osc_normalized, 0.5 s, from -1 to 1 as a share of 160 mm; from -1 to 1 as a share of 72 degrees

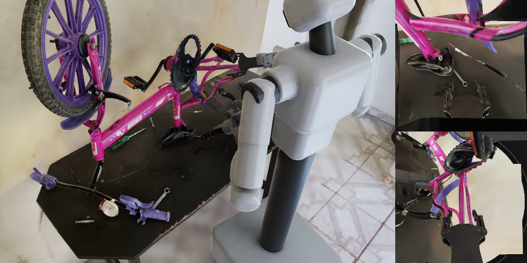R 381 51 285, 55 81 -19, 53 -17 83, 64. L 306 189 41, 71 16 -69, 21 -98 0, 63. Camera -570 784 1012, 63 -39 -67, -52 -85 0

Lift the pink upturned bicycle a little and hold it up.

[0.081, 0.134, -0.038, -0.004, 0.004, -0.002, 0.00, 0.024, -0.010, -0.135, 0.001, 0.001, 0.042, 0.02]
